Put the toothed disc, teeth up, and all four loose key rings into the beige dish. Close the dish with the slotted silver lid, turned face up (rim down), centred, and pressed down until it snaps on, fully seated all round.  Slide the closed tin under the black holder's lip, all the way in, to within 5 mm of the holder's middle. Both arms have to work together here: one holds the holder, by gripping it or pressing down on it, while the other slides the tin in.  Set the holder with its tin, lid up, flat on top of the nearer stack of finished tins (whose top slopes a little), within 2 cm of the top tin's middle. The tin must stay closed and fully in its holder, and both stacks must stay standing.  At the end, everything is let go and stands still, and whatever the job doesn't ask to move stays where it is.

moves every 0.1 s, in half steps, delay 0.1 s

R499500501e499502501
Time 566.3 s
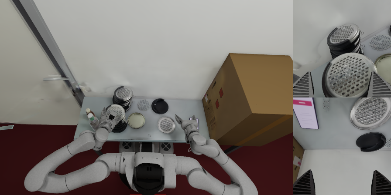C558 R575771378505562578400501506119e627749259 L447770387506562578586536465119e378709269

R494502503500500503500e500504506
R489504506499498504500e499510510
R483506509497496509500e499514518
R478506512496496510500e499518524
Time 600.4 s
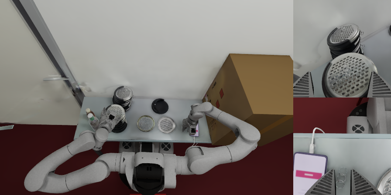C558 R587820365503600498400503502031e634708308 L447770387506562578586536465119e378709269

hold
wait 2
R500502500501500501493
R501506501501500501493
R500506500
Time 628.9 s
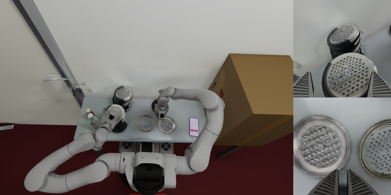C558 R532815392503600501400503504017e594687352 L447770387506562578586536465119e378709269

R371530458496496502500e403514535
R404526462e426512523
R441518475e455510513
R473508491e480506506
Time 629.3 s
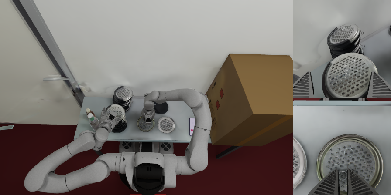C558 R510820385503600499400503502017e578689359 L447770387506562578586536465119e378709269

R489502497
R493500499
R494500500
R494500500
R494500500
R494500500
R496500499
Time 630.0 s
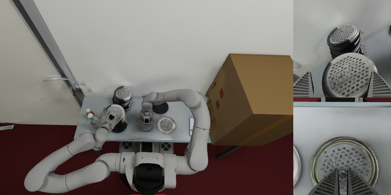C558 R508820384503600499400503502017e576689359 L447770387506562578586536465119e378709269

R497500500
hold
hold
R500500500499498501515
R500498500499498501515
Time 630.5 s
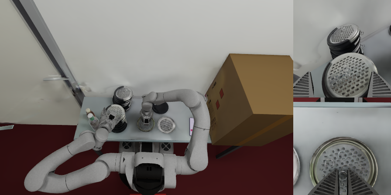C558 R507820384502600499400502502019e576689359 L447770387506562578586536465119e378709269

R501498501500500500510
hold
hold
hold
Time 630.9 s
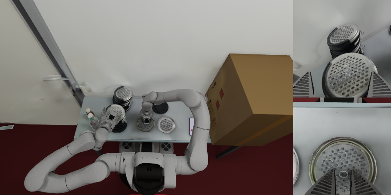C558 R507820384502600499400502502031e576689359 L447770387506562578586536465119e378709269

hold
R517498505500502497500e507498498
R557494518501506496500e532492489
R613490529504514493500e566482477
R656484530505522491500e597476462
